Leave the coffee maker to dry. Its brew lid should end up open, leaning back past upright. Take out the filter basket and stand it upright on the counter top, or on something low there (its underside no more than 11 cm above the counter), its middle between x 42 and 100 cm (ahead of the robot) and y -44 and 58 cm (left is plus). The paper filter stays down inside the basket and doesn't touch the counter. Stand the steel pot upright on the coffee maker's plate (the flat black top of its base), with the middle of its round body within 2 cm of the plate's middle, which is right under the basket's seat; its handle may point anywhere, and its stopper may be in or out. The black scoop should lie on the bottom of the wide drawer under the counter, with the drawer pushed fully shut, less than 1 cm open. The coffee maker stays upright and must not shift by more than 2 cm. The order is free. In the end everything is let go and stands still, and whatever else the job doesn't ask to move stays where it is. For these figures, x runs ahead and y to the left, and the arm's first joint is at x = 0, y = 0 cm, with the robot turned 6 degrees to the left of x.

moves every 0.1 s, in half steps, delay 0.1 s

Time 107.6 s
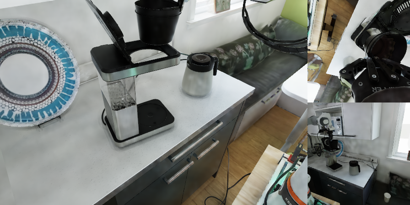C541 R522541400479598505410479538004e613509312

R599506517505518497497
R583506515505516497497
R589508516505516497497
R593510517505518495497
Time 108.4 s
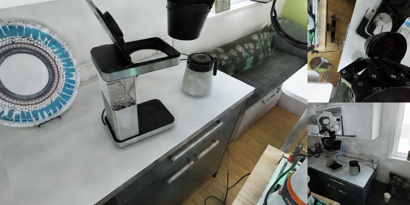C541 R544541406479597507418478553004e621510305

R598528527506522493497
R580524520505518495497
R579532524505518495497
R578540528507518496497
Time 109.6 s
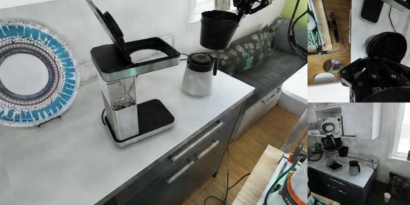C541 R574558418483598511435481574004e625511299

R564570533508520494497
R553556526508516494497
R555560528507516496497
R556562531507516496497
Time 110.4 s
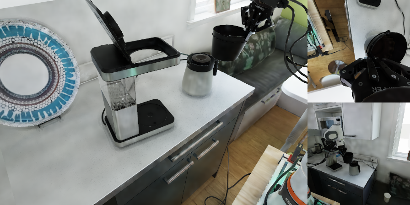C541 R587575426486598515449480584004e624511299

R562572540506518493497
R551560534504514493497
R553564536504514493497
R554566538504516491497
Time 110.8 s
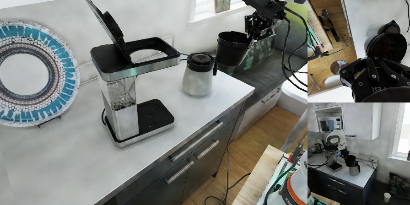C541 R593583429487598515455480587004e623511301

R561572542504518491497
R551560534504514491497
R553564534504514493497
R555566537504514493497
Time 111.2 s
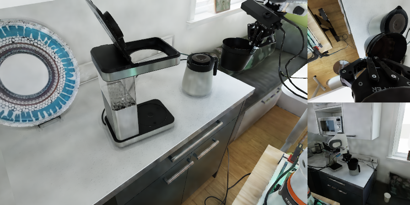C541 R601592435489598517464481591004e621510306

R560574540504516493497
R549560533504512493497
R545566534504512493497
R545570536504512493497
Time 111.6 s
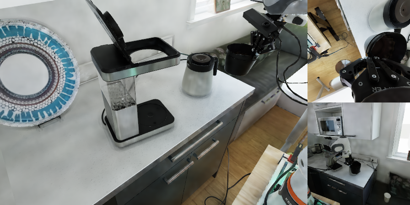C541 R608601439491598518471481594004e620509311

R547578541503514495497
R539564533503512495497
R533570533503510497497
R526576535503510497497
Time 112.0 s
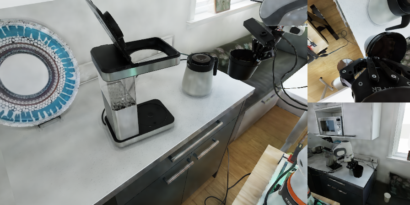C541 R614611443494598518477481595004e617509318

R524582535502508499497
R521572530502506499497
R515568522
R510560517
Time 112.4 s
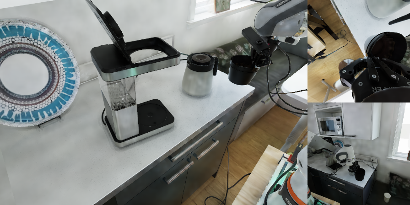C541 R616620446495598518482481597004e615510325

R507552512
R506546508502496499497
R505538505505496497497
R503532505505494497497
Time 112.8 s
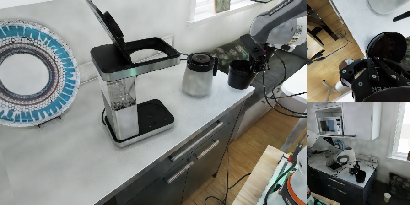C541 R617627448496598518483482597004e613510330

R503528505504494499497
R501526502504494499497
R501524504504494499497
R501526502502494499497
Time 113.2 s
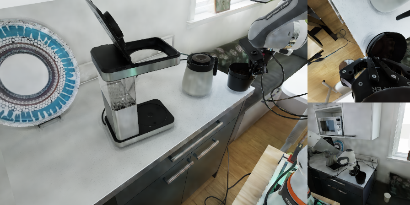C541 R617630448496598518484481597004e612511332

R501520502502494499497
R501514502504494499497
R501508504504492499497
R500508502504492499497
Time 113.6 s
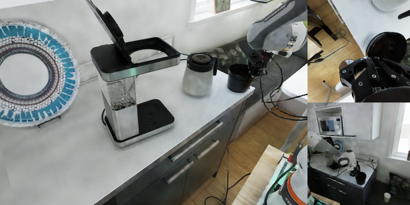C541 R617632448496598518484481597004e611511333

R500508500502494499497
R502508500502494499497
R500506500502494499497
R500506498
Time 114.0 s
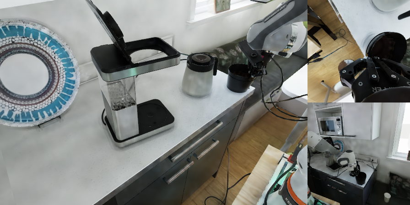C541 R617632449496598519482480596004e611511333

R500506498
R499504496
R499504496
R499504496
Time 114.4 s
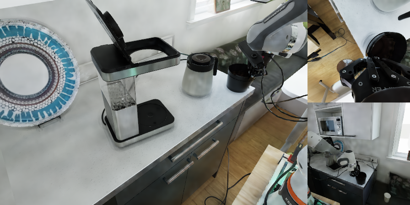C541 R617632449496598520480480596004e611511333

R499504496
R499504496
R499504496500500500522
R499504496498500500522
R499504496500500500521
R501496504502502500511
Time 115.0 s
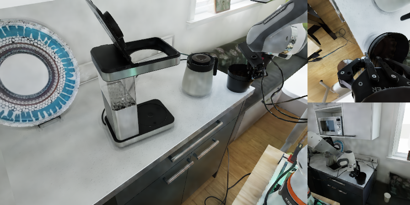C541 R617634447496598519480481596025e611511333

R501450504504506507500
R498410500505510514500
R489404503508518525506
R477408502509526537506
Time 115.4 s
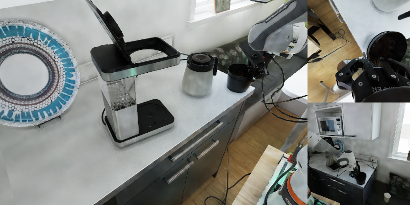C541 R617628449493597522484477596028e612511331

R468430504510530544506
R466452506509530546500
R461470507509528546500
R456480510512528544500
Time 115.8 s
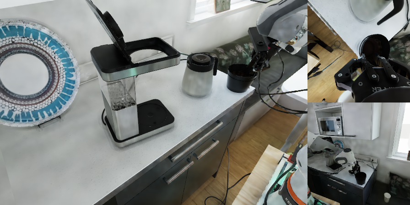C541 R613620451476592530506470595033e615510326

R451482514513528545500
R450484516513528545500
R450484516513528545500
R454486519514528543500
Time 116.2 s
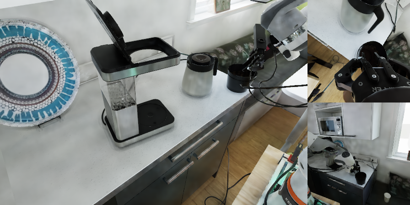C541 R607619454461583541528468590033e615510326

R453490521514528543500
R455494524512528542500
R455498524512528542500
R456502526512528542500
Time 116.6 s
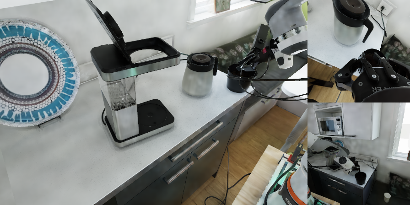C541 R601619456452569554549471582033e614510327

R456504528512526542500
R455504530513526545500
R457502530514524543500
R462500529513520538500
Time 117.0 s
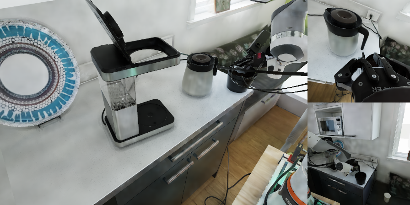C541 R595621460448553567569479569033e612511331

R465496526511516532500
R474492520509510523500
R475490518507508520500
R475488518507508520500
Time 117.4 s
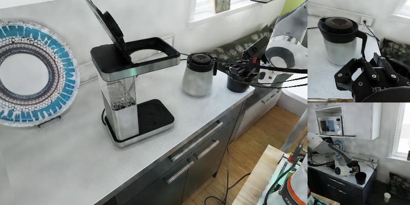C541 R593622462449546573576485563033e610511334

R473488518509508521500
R471490517509508523500
R473492516509508521500
R478490513507504514500
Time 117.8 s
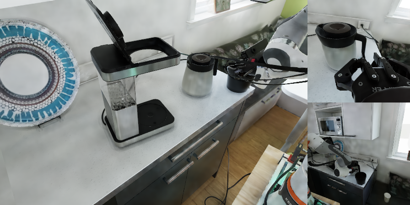C541 R591623463449540577581490558033e609512336

R481488512506500510500
R483484510504498507500
R485482511505498505500
R485482509505498505500
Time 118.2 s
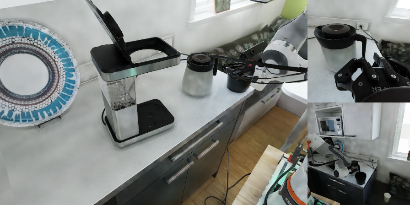C541 R590623463450538578582491557033e608512337

R485482509505496505500
R488484507505498503500
R494488507
R497492505
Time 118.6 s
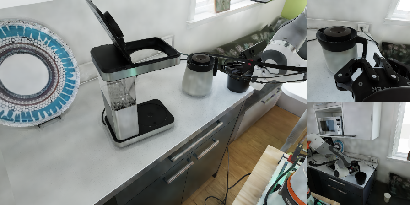C541 R588622464448536578581492558033e608512337

R499494504
R501496504
hold
hold
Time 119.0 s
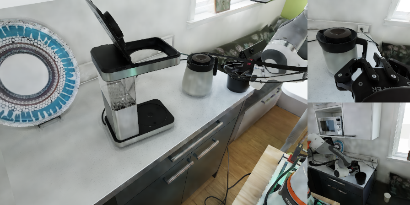C541 R588621464448535578581492558033e608512337

hold
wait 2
R484510515
R467518531498502501500
R455526548
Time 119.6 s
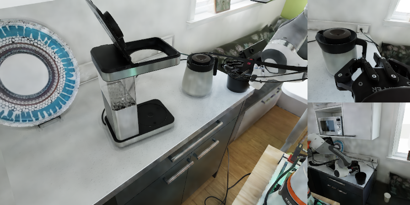C541 R587621466449534579582492557033e606513339

R450536560
R459540558
R468540552
R482532537
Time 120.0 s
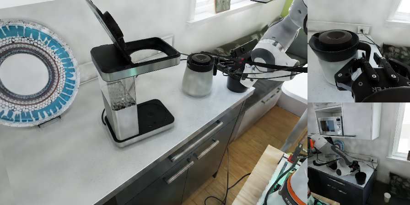C541 R581623472449534579582491557033e602515343

R490522524
R495512513496500501467
R496506507497500503467
R497504505497500503470
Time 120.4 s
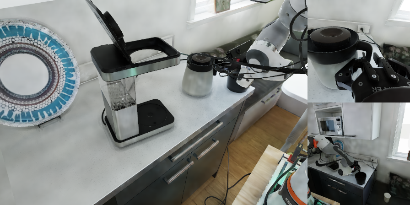C541 R580626475449535578581490557021e600517347

R499506504497500503480
R499506504497500503481
R500506502498500501482
R500506500498500501482
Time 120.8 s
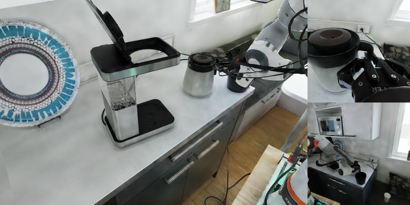C541 R580626475449535578582491557018e599517347

R500506498
R500482498
R500460498
R501426496500500506490
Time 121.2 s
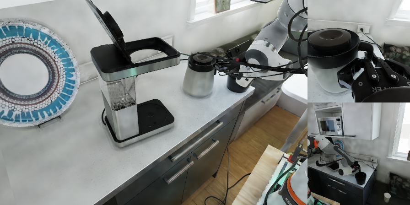C541 R580625476449536578582492557018e600517347

R501392496501500511490
R500394494504500509490
R499402496506500510490
R497414497508500510490
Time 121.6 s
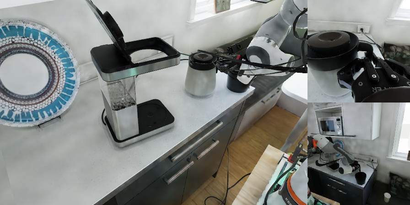C541 R580621476449537578582494557018e601516345

R497428495508500510490
R497438495506500508490
R497440495506500508490
R498442493506500508490
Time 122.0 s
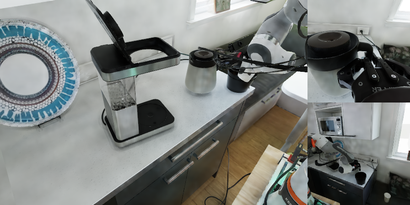C541 R580618476448535578582494557018e603515343

R498446493506500508490
R498458493505500505490
R497474495
R499490498
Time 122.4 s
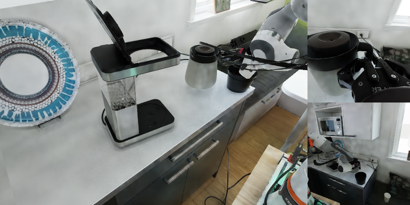C541 R580612475447532579582495557018e604513340

hold
R498510501
R499510504
R499508506
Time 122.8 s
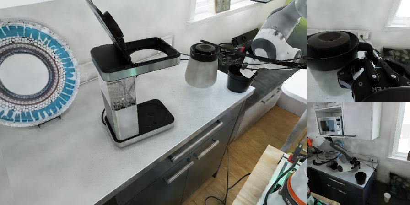C541 R580611474447532579582496557018e605513338

R500506508
R502506509
R502506509
R502504509
R502502509
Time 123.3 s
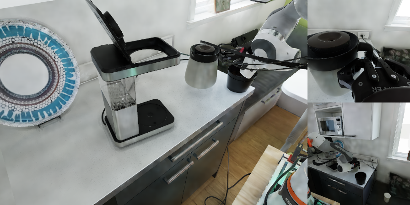C541 R580612474447532578582496557018e605513339

R500500508
R500498508
R500498506
hold
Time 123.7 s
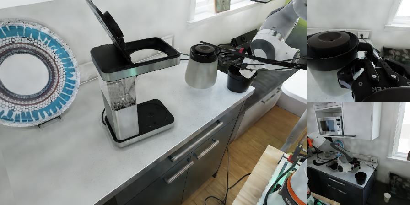C541 R580612475447533579582495557018e605513339

hold
hold
hold
R476498482500488502490
R450498463500478502490
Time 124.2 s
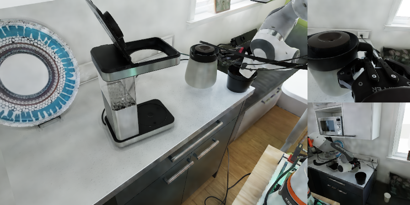C541 R579612475447533578582494558018e604513340

R429498447500468502490
R416500433499464504490
R410498424499462504490
R411494420499462506490
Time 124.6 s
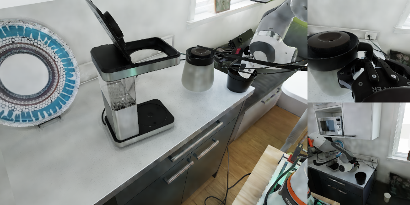C541 R568614469434533567569493572018e604513340

R411490418499462506490
R410486415499462506490
R412484416499462506490
R410484415496464507490
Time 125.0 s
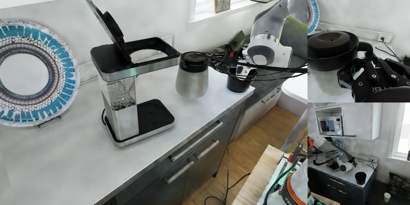C541 R555614461422533553554493584018e604513339

R409486417496464507490
R411486420496466507490
R410488422497468505490
R410488422497470505490
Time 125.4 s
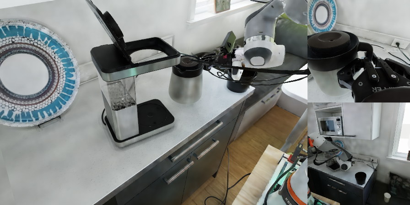C541 R543614453414532540540493592018e603513338

R411490426497472505490
R411490428495474505490
R410490432495474505490
R413490437495476505490
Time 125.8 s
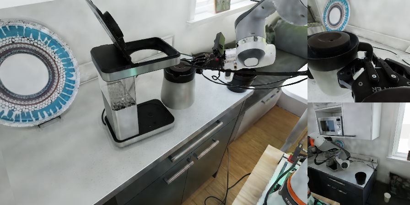C541 R532613445410532530529493595018e601513338

R409490442495478503490
R408492446495480503490
R411494451495480503490
R409498452495480503490
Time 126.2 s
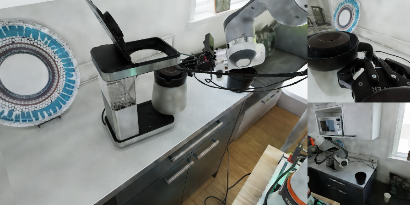C541 R517612437407531519518493598018e598513338

R412500457494482500490
R419504461494484500490
R436504469494488500490
R447510474494490500490
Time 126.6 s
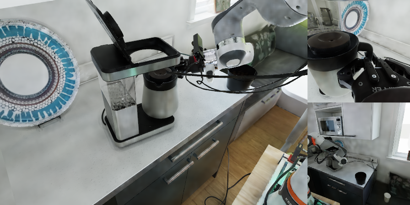C541 R506612432406531512510493599018e596514338

R457516481494492500490
R463518482496494501490
R467518485496494501490
R469514486496494501490
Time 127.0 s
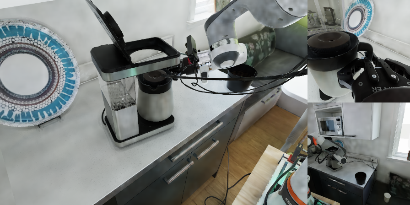C541 R502614430406532509507493600018e593515340

R470512486495496503490
R472510487495496503490
R472508487497496503490
R472508487497496503490
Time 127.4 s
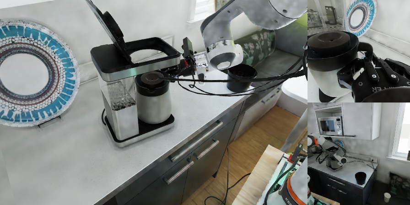C541 R500615429406532507505494600018e592516341

R478508488
R482508489
R486508490
R488508491
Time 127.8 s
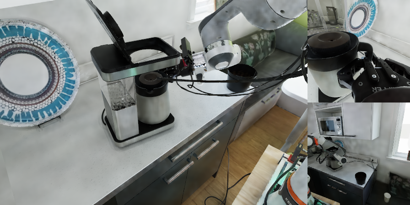C541 R498615428405532506504494600018e591516341

R490508491
R493506494
R499506498
hold
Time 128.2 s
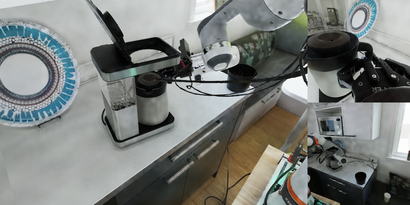C541 R497616427405531505504495600018e591516341

R504502501
R504502501
R504502501
R504502501
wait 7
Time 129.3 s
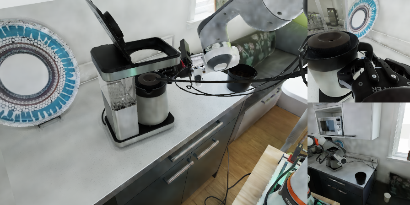C541 R497616428405531505504495600018e590516341

hold
R500500498500500500514
R500498498500500500514
R500502498500500500514
R501508496500500498506
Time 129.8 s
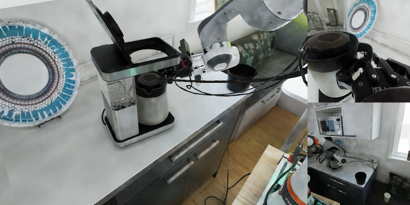C541 R497615428405530506504495600032e591516341

R524502494
R548496491
R571488489
R585482480
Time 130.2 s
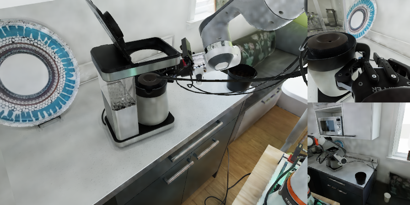C541 R501614430405530507506495600032e593515340

R599474477499496498517
R601466474499496498517
R596466473499496498514
R570478468499496498505
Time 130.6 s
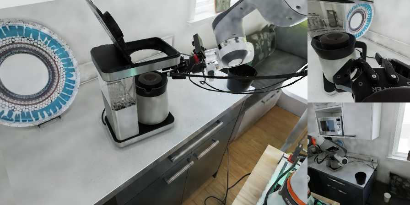C541 R513609430405529508506494600049e598513337

R562456466497496495539
R562434466497494495540
R549444469497494495536
R538464472499496496527
